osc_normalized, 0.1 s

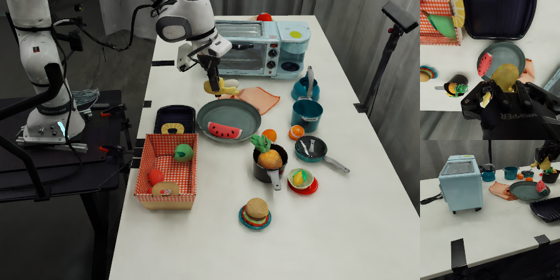R 575 -102 183, 21 -3 -98, 14 99 0, 43. Camera 372 -1124 924, 12 72 -69, 99 -17 0

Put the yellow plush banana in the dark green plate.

[0.040, 0.039, -0.089, 0.004, -0.003, -0.001, 0.93]
